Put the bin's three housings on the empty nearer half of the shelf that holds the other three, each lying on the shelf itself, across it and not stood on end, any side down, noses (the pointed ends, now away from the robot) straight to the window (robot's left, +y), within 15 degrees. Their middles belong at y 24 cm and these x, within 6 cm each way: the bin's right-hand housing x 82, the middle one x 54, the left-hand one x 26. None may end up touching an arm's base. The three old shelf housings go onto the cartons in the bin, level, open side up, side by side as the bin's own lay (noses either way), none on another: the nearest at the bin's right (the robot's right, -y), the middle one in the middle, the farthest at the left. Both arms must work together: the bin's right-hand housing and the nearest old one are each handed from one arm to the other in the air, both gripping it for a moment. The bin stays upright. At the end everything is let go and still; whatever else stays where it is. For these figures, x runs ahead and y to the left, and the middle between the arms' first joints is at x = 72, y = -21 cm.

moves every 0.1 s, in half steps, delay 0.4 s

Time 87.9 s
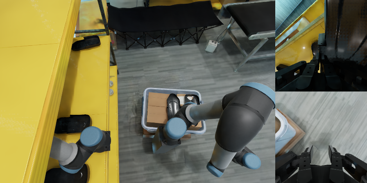C562 R649774264520597517564500423034 L306720331542587474553500585003

hold
hold
hold
hold
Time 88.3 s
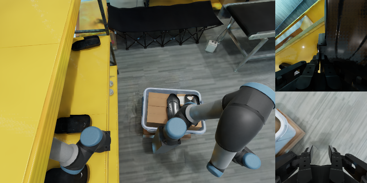C562 R649774264520597517564500423034 L304720325542587474551500586003

L497504492
L490508468501498499497
L477512432501494499497
L466518392501490501497
L463524355501488501497
L465528321503484503497
L475530288503482503497
L490534264500480503497
L512538241500478503497
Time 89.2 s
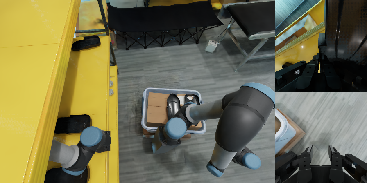C562 R649774264520597517564500423034 L299722312543587477548500588003

L538538229501478501497
L567538219501476501497
L600538220500476500497
L631538228499474499497
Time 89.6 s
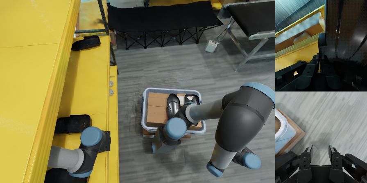C562 R649774264520597517564500423034 L295727274544588482538500593003

L659536242499474499497
L681534263499474499497
L701532288499476499497
L713530316500476497497
